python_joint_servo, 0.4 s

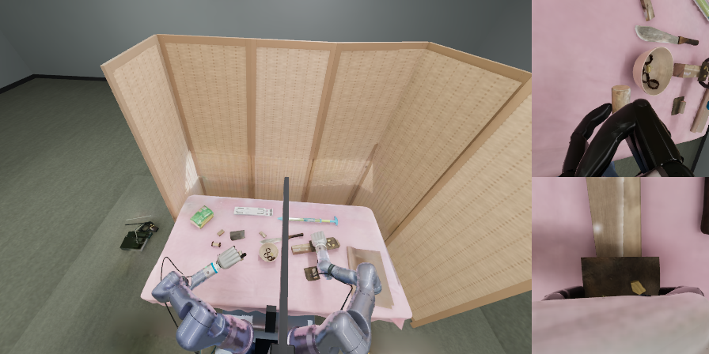R joints 48 -90 24 -77 -18 48 -80, 501 -257 41, 0 0 -100, 99 17 0, 73, tips -13 82 129, -22 142 139, -28 80 91, -40 81 72, -56 80 65. L joints -34 -96 8 -49 110 96 15, 360 180 128, 20 -55 -81, 28 -76 58, 21, tips 28 95 109, 52 117 129, 42 81 77, 52 80 59, 66 80 48. Camera -103 27 1233, 69 4 -72, 8 -100 2
right.servo_j([0.842, -1.570, 0.412, -1.346, -0.311, 0.830, -1.391])
right.gripper.move(0.073)
right.move_thumb(-0.013, 0.082, 0.129)
right.move_index(-0.022, 0.142, 0.139)
right.move_middle(-0.028, 0.080, 0.091)
right.move_ring(-0.040, 0.081, 0.072)
right.move_little(-0.056, 0.080, 0.065)
left.servo_j([-0.592, -1.680, 0.141, -0.859, 1.918, 1.677, 0.264])
left.gripper.move(0.021)
left.move_thumb(0.028, 0.095, 0.109)
left.move_index(0.052, 0.117, 0.129)
left.move_middle(0.042, 0.081, 0.077)
left.move_ring(0.052, 0.080, 0.059)
left.move_little(0.066, 0.080, 0.048)

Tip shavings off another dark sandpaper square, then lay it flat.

right.servo_j([0.844, -1.554, 0.414, -1.371, -0.295, 0.838, -1.401])
right.gripper.move(0.057)
right.move_thumb(-0.013, 0.081, 0.129)
right.move_index(-0.022, 0.143, 0.139)
right.move_middle(-0.029, 0.080, 0.091)
left.gripper.move(0.000)
left.move_thumb(0.029, 0.095, 0.110)
left.move_middle(0.042, 0.081, 0.076)
